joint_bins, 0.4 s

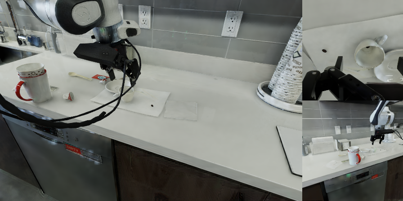R joints 0 15 -12 -117 9 148 -13, 641 -138 96, 24 -3 -97, 9 100 -1, 88. Camera 160 -455 381, 78 33 -53, 41 -91 3

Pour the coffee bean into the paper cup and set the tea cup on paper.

128 128 128 129 129 125 127 255
